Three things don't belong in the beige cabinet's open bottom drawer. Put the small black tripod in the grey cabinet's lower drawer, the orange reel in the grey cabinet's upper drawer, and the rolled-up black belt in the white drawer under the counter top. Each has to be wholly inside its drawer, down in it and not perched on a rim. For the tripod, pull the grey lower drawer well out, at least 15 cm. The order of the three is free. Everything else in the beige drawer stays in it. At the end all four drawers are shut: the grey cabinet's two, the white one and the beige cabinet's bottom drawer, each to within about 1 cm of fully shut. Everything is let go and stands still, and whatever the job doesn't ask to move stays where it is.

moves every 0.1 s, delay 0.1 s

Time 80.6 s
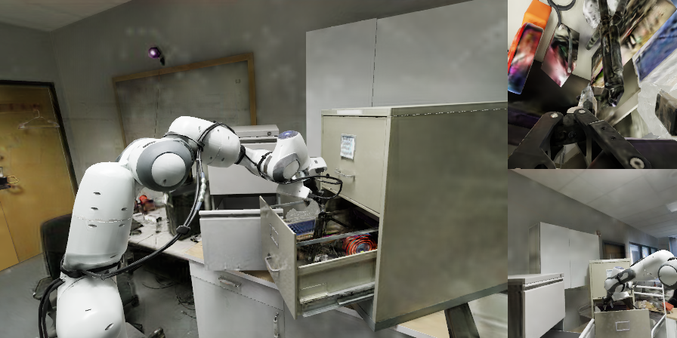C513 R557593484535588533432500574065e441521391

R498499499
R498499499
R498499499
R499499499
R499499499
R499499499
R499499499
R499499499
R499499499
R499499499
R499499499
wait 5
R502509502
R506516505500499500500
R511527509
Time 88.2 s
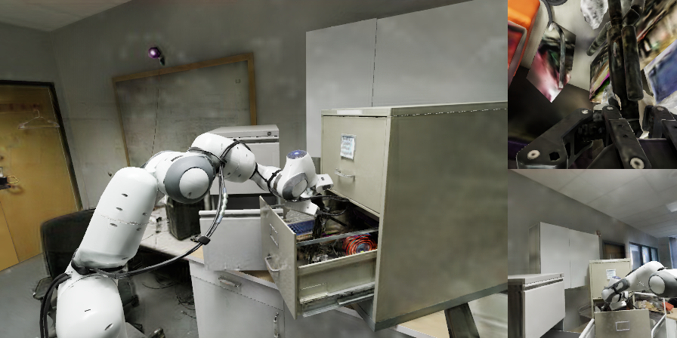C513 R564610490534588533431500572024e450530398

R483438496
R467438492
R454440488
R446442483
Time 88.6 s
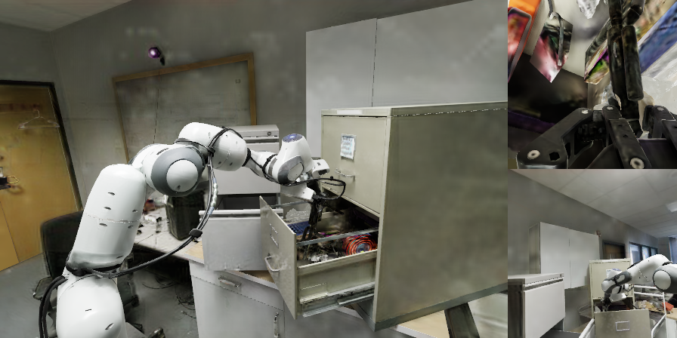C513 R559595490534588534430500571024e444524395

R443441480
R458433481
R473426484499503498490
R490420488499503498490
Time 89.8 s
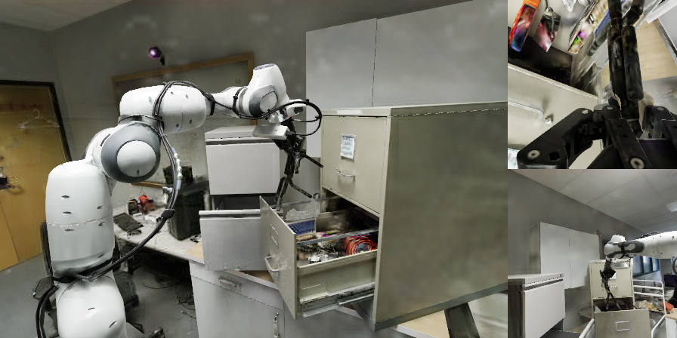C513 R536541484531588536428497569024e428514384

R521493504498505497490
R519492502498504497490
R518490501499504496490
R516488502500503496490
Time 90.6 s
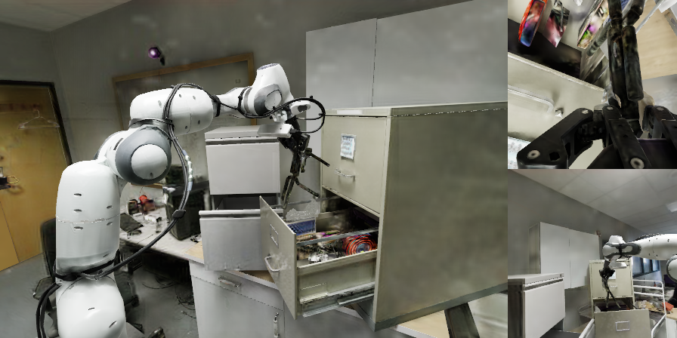C513 R542540485535588533431500572024e432516387

R498498500
R498501500
R498502500
R498502500
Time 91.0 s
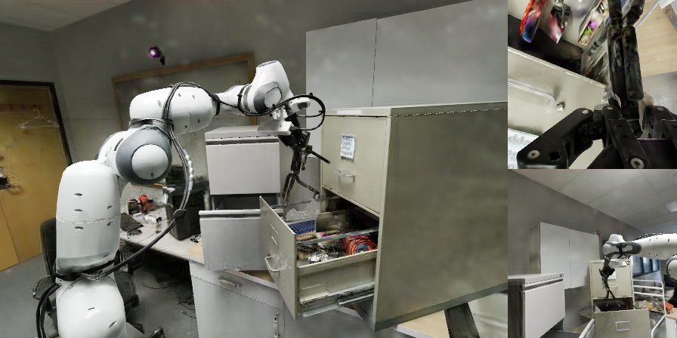C513 R542538485535587533431500572024e432516387

R498502500
R498502500
R494501506501503501490
R490501512502506502490
R483500524503512504490
R477499533504516506490
R481498530503514505490
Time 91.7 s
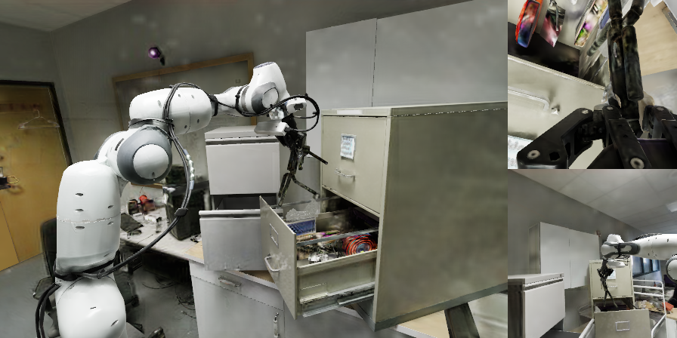C513 R539539488535588532436497577024e432516389

R481496534504515505490
R482495535505517506490
R485495532504516505490
R482496534504517505490
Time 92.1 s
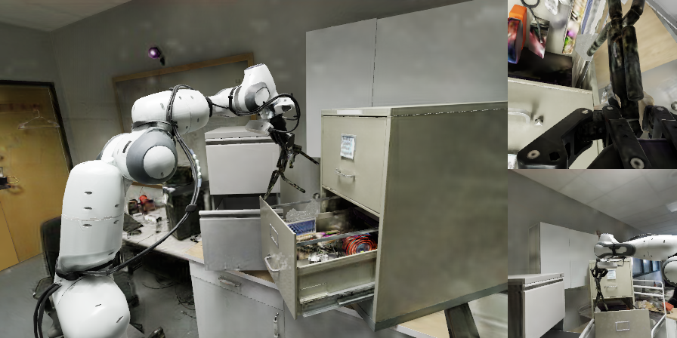C513 R531538499535589530451491586024e432518394

R479496536505518506490
R480496534505517505490
R476497534504516505490
R472498532504516505490
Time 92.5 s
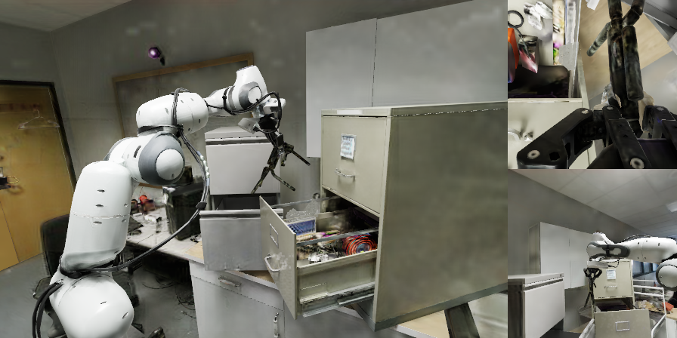C513 R524538508535589527464486592024e433521399

R469498532504516505490
R465499529504516504490
R462500526503515504490
R460501523503514504490
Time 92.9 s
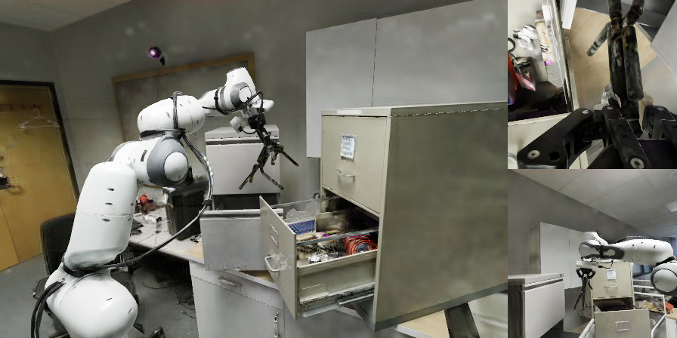C513 R514539517535590525480481596024e432524405

R473500516502510503490
R472501512502509502490
R470503510501509502490
R462505510501510502490
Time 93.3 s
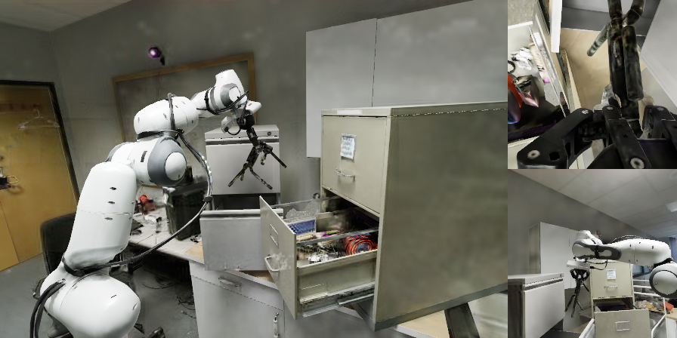C513 R503539522535591523491479597024e429524408

R469504508501507501490
R469511508499506501490
R469518506498506502490
R465524507497507502490
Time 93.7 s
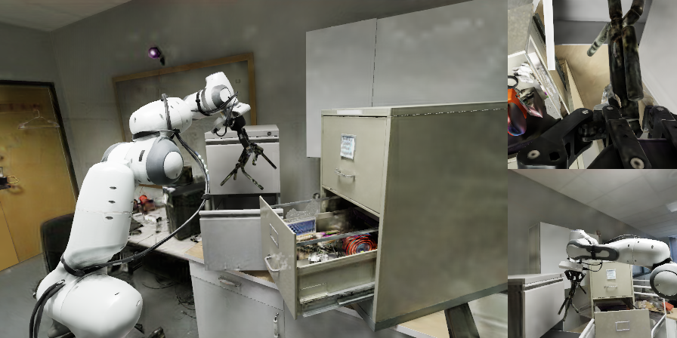C513 R493541526536591521498479598024e425525410

R470533509495506502490
R475540510494504501490
R482545511493503501490
R490549509493502501490
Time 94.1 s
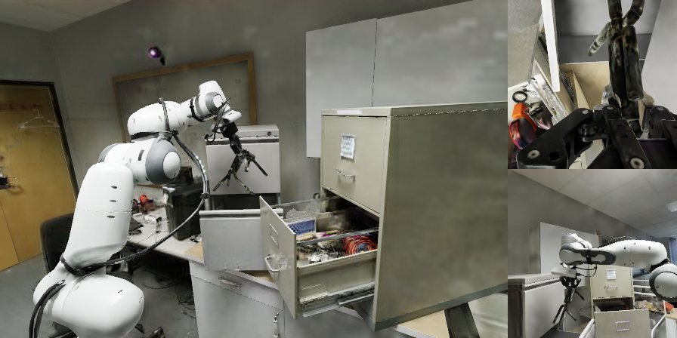C513 R484550530535592515503483599024e423525412

R493549508493501501490
R495549507493500501490
R497534505496500500490
R498534504497500500490
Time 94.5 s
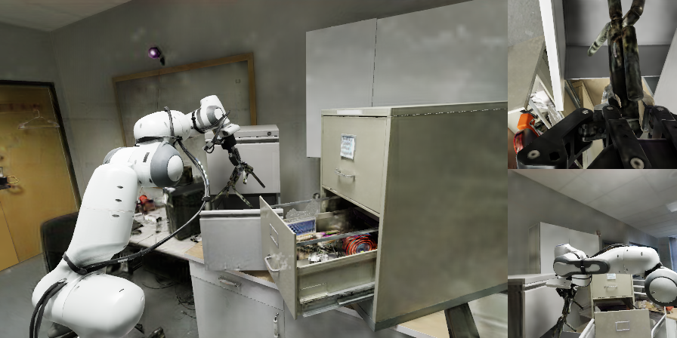C513 R482565532534594507505491600024e423528416

R498536503
R499542502499500500490
R499533501
R499536500499500500490
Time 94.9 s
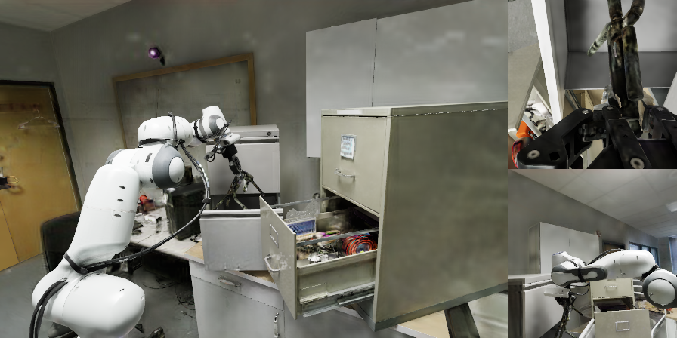C513 R482575534534594504505494600024e423530417

R499538500499500500490
R499544500499499500490
R499535499
R500537499499500500490
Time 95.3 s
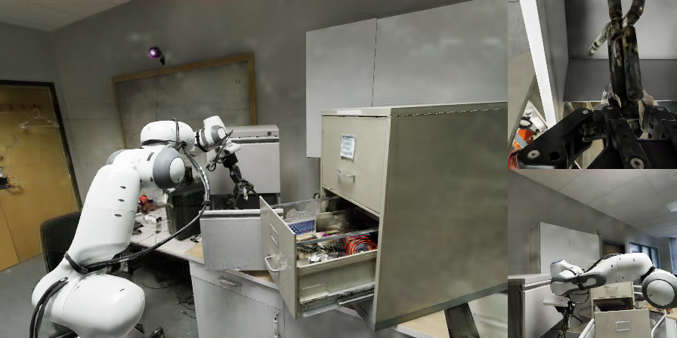C513 R481587534534594502505496600024e423530418

R500539499
R501544499499500500490
R501534499
R501536499499500500490
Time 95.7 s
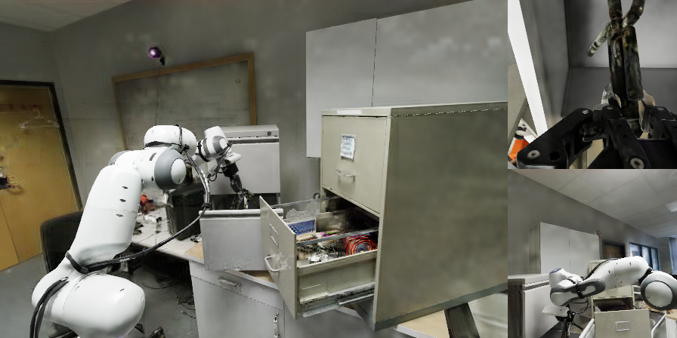C513 R481598535534594500505498600024e424532419

R501538499
R501541499499500500490
R501545498
R501544498
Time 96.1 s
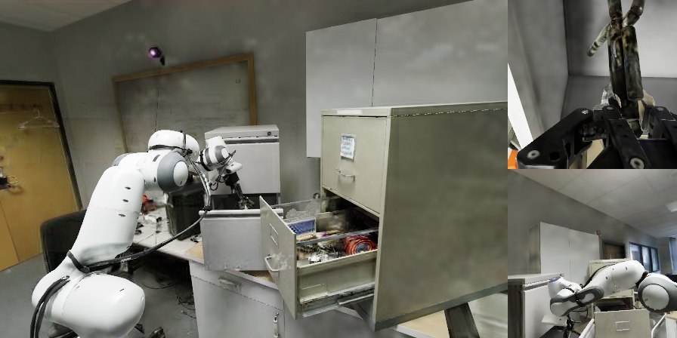C513 R481609535534594498505500600024e424534421

R501533498
R501527497
R501522497
R500519497
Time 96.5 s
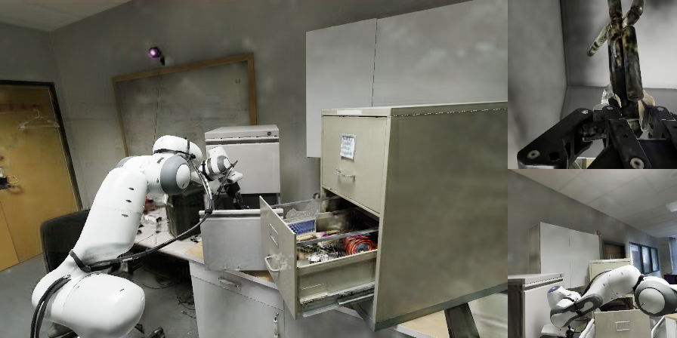C513 R481621536534594498504501600024e425536423

R500516496
R500514496
R500512496
R500511496
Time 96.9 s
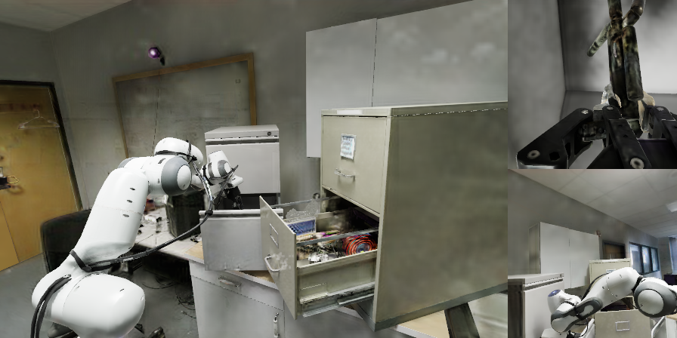C513 R481625536534594498504501600024e426537424

R500511497
R500511497
R500511497
R501509497
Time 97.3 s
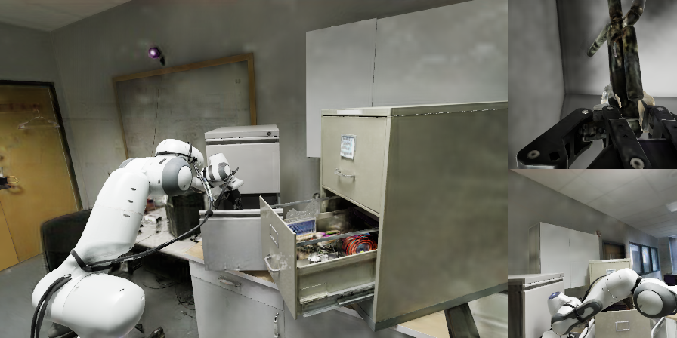C513 R481628536534594498504501600024e426538425

R501506496
R501503496
R500503496
R500503496
R500503496
R500503496
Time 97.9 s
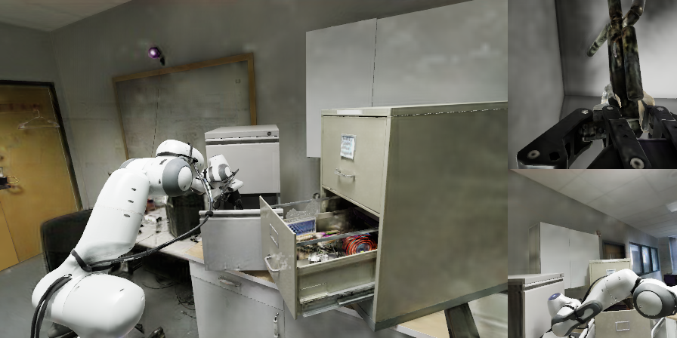C513 R481629536534594498504500600024e426538425

R500503496
R500503496
R500503496
R500503497
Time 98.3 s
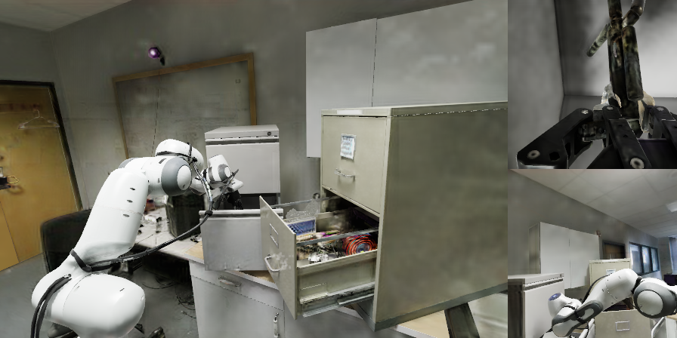C513 R481629536534594499504500600024e426537424

R500503497
R500503498
R500503498
R500503498
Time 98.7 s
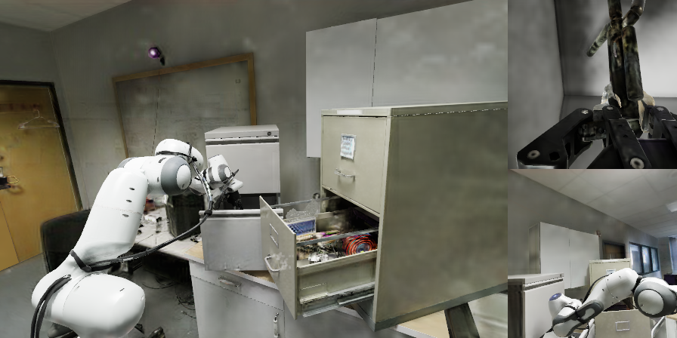C513 R481629535534594499504499600024e425537424

R500501498499500500525
R500499498499500500525
R500495498499500500525
R499491499499500500517
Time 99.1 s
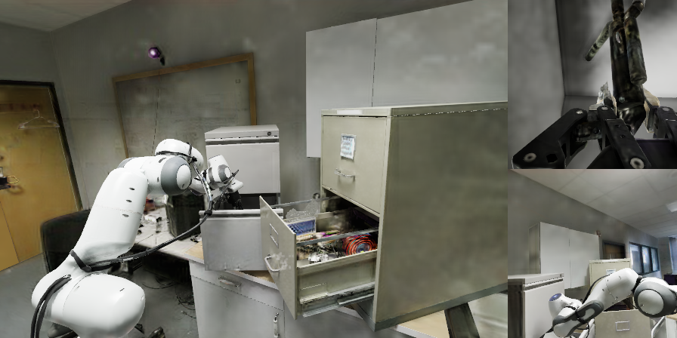C513 R482630535534594499505500600037e425537424

R492476502500500500507
R486463503
R480451502
R476443501500500502500
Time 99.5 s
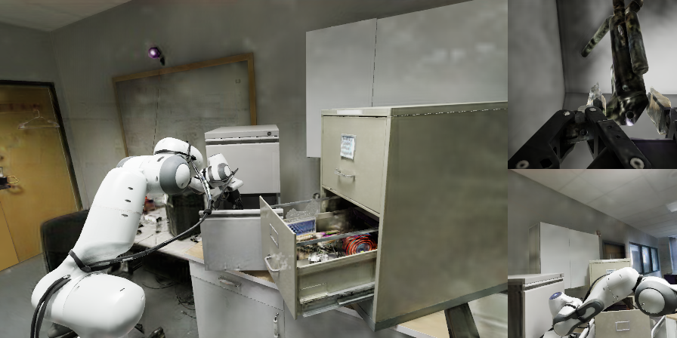C513 R481626535535594499505499600049e425535423

R474436499503500504500
R472432497507500507500
R472429494511500511500
R471428490514500513500
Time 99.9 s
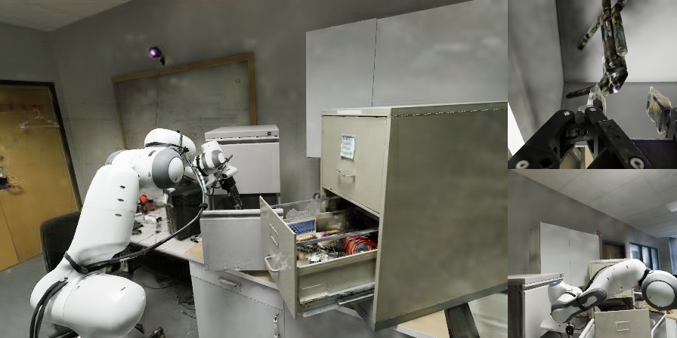C513 R476609536535594504505493600049e422529417

R474439488513499513500
R478450489511498511500
R482470492507497508500
R486486497504496506500
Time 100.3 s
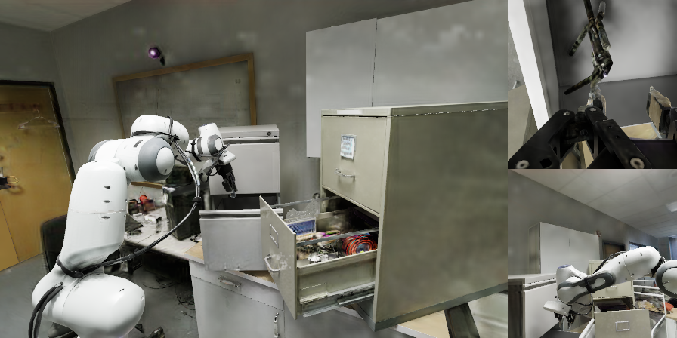C513 R472591533527595516509482598049e420522407

R488495501502496505500
R490498503501496504500
R491497504501497504500
R491495504501497504500
